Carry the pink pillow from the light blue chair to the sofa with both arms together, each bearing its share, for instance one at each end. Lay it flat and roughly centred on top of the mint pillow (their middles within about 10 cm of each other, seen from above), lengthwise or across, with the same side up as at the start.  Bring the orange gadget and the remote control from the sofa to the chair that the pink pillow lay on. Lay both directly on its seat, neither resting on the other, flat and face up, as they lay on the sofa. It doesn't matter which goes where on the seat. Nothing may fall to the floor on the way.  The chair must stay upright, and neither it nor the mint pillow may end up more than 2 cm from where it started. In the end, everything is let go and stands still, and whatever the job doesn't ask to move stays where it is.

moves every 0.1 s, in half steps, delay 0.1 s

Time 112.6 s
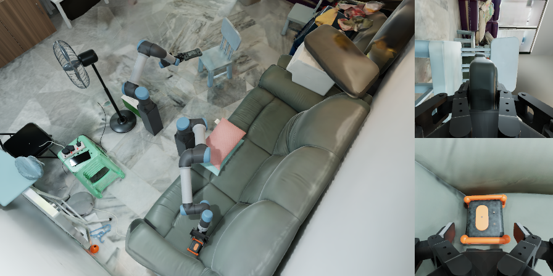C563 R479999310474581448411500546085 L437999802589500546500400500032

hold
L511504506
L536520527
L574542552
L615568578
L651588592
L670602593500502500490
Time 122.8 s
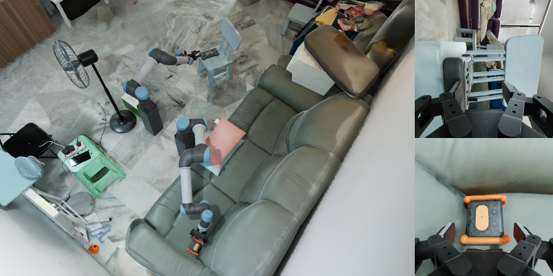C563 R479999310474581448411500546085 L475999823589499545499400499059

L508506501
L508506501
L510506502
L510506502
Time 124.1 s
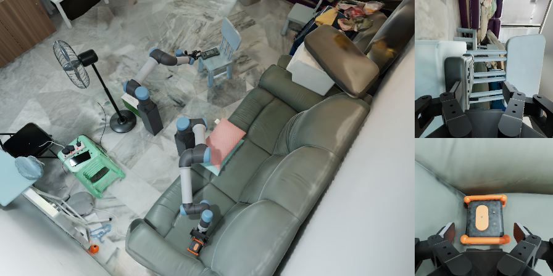C563 R479999310474581448411500546085 L477999824589499545499400499059

L474492501
L413468504
L329436497
L247400483
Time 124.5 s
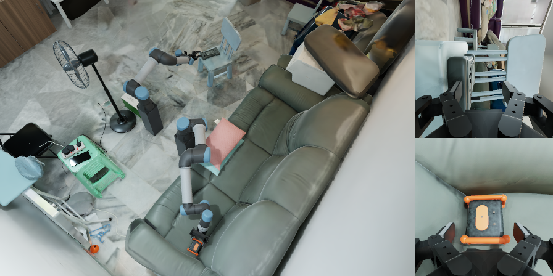C563 R479999310474581448411500546085 L474999823589500545500400500059

L277410484
L248398462500500500500
L314422465
L307420450
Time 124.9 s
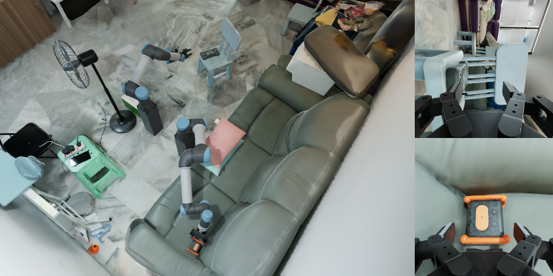C563 R479999310474581448411500546085 L448999821589500545500400500059

L336430451
L377446461
L417460474
L453472485
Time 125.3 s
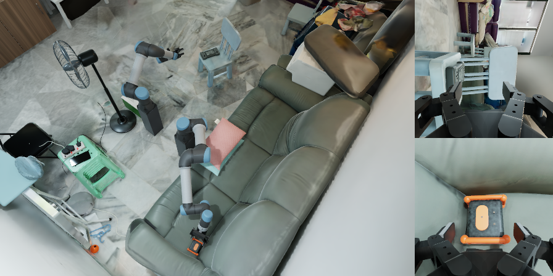C563 R479999310474581448411500546085 L429999816589500545500400501059

L474480494
L486486499
L496492501
L503498503
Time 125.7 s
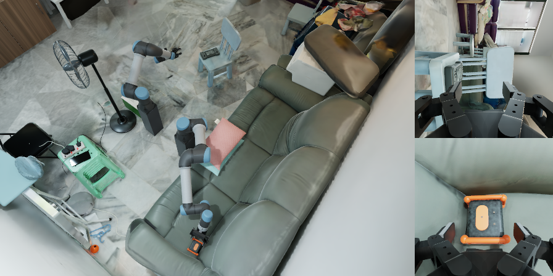C563 R479999310474581448411500546085 L423999814589500545500400500059

L507502505
L508504503
L508504503
L507506502
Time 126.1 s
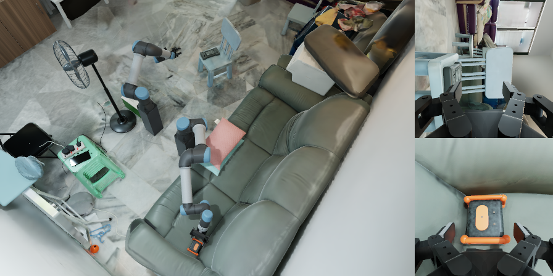C563 R479999310474581448411500546085 L423999814589499545499400500059

L506508500
L504508499
L503506497
L500504497
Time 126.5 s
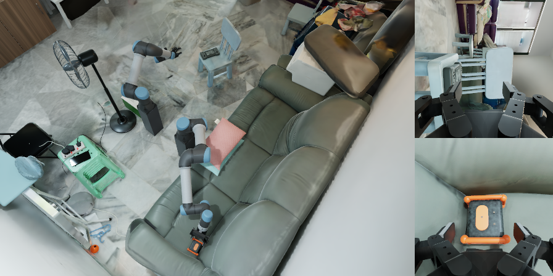C563 R479999310474581448411500546085 L424999815589499545499400500059

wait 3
R490518482
R472556453499500498500
R462574438
R466566445
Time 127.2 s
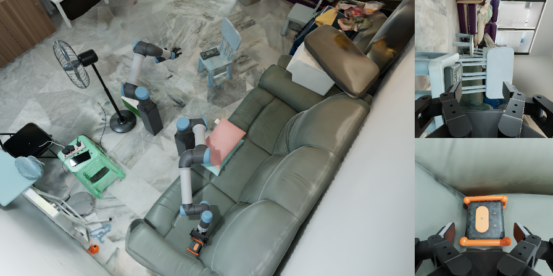C563 R478999308474581448411500546085 L424999814589500545500400500059

R473548460
R483528478
R490514488
R495508494
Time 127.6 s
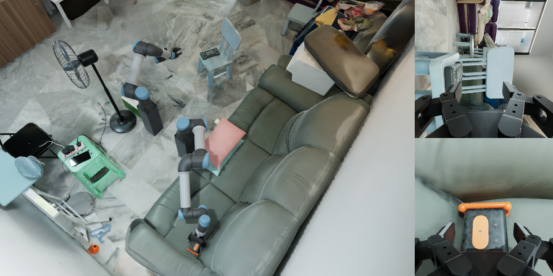C563 R475999302474581448411501546085 L424999814589500545500400500059

R496504498
hold
hold
hold
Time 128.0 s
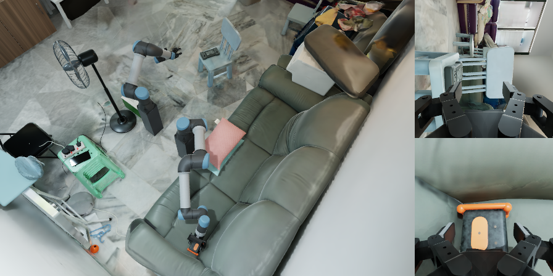C563 R474999302474581448411501546085 L424999814589500545500400500059

R500500500
R500502500
R500504500
R502506499
R500508500
R500510500
R502510499
R500510497
R500510497
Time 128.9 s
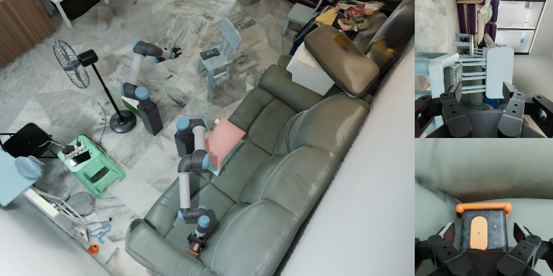C563 R474999302474581448411501546085 L424999814589500545500400500059

R500508497
R500506497
R500506497
R500506497
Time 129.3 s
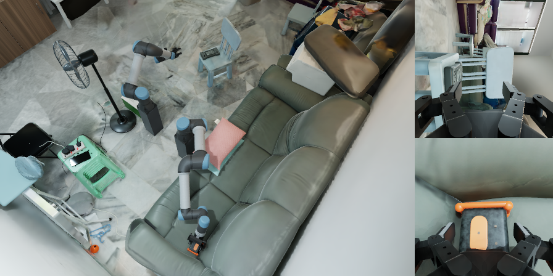C563 R474999302474581448411501546085 L424999814589500545500400500059

R500506497
R499506498
R499506498
R499506498
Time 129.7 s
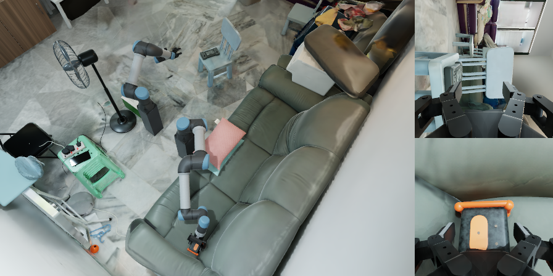C563 R474999302474581448411501546085 L424999814589500545500400500059

R500506497
R500508497
R500508497
R500508497
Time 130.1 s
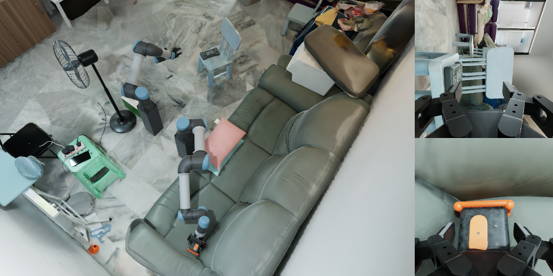C563 R474999302474581448411501546085 L424999814589500545500400500059

R500506497
R500506497499502498500
R500506497
R500506497
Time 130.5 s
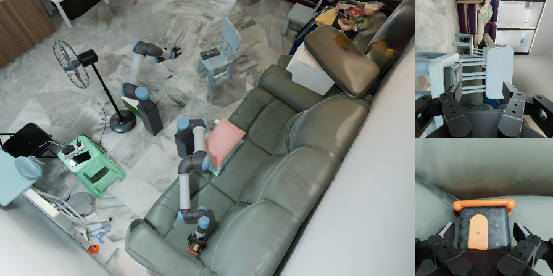C563 R474999301474581448411501546085 L424999814589500545500400500059

R500506497
R499506498
R499506498
R499506498
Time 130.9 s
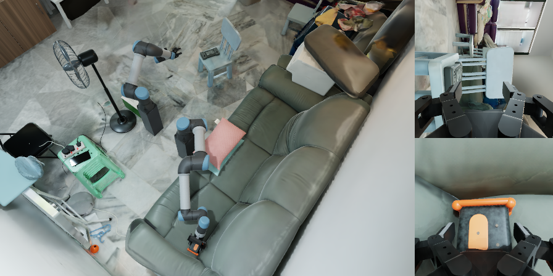C563 R474999301474581448411502546085 L424999814589500545500400500059

R500508497
R500508497
R500508497
R500508497
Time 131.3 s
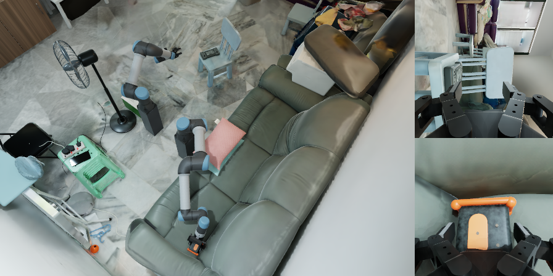C563 R474999301474581448411502546085 L424999814589500545500400500059

R500506497
R500506497
R500506497
hold
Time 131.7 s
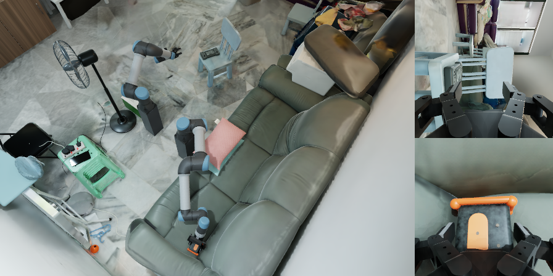C563 R474999301474581448411502546085 L424999814589500545500400500059

hold
hold
hold
hold
R500498500500500500460
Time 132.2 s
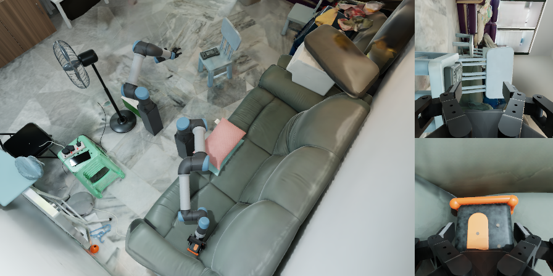C563 R474999301474581448411502546085 L424999814589500545500400500059

R500498500500500500460
R500498500500500500460
hold
R500498500500500500460
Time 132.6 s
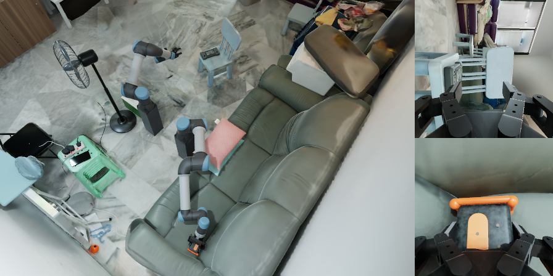C563 R474999301474581448411502546074 L424999814589500545500400500059

R500500500500500500460
R500500500500500500460
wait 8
R502484509
R505470515
R509444526
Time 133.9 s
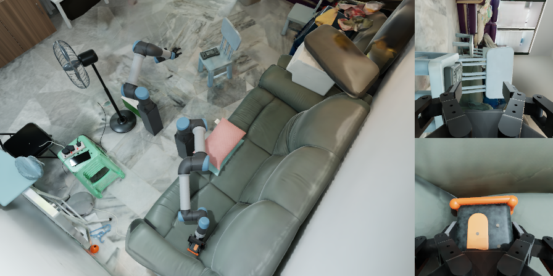C563 R474999301474581448411502546074 L424999814589500545500400500059

R512420535
R513412536
R514412535
R511432525
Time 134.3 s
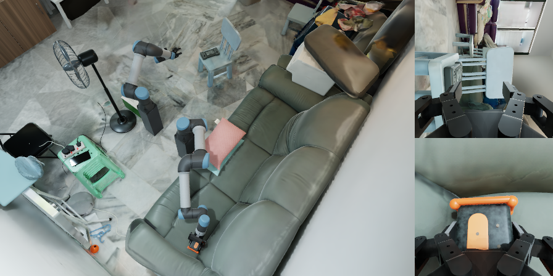C563 R474999305474582448411502546074 L424999814589500545500400500059

R509450516
R505466509
R504478505
R504482502
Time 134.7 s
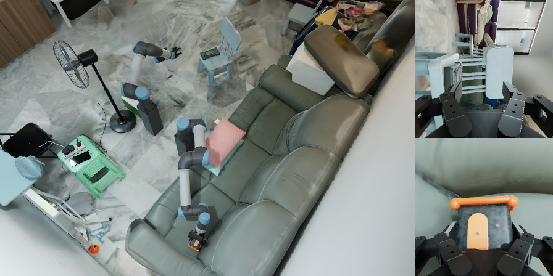C563 R475999307474582448411502546074 L424999814589500545500400500059

R503486500
R503490500
R502496499
hold
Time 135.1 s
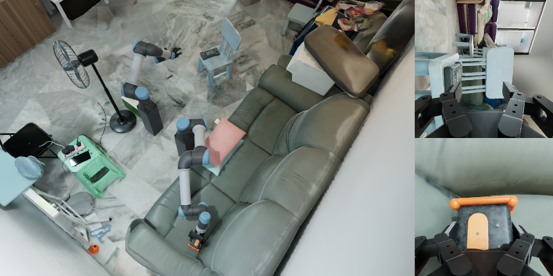C563 R476999307474581448411502546074 L424999814589500545500400500059

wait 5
R500504500
R498506501
R498506501
R498504501
hold
hold
R507494505500498500490
R527470519500492500490
R561432543502482499490
R598384574502470499490
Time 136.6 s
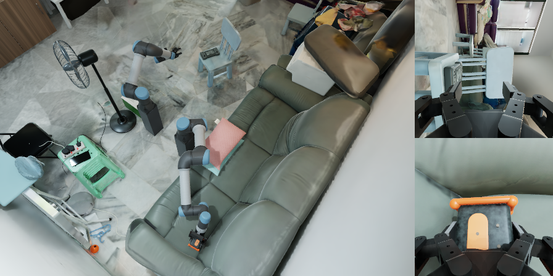C563 R477999308475581447411502546074 L424999814589500545500400500059

R634340612503460500490
R616360598500466500490
R635338632500458500490
R648322671500450500490
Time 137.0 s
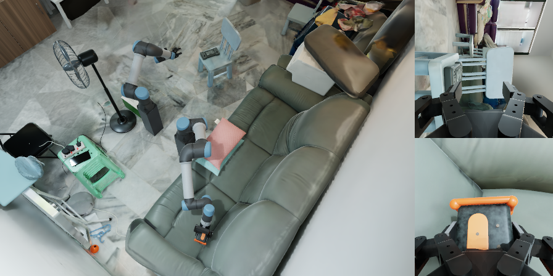C563 R489999318482582446406501533074 L424999814589500545500400500059

R620354645500458500490
R634338688500452500490
R599380645498464501490
R611368690498456501490
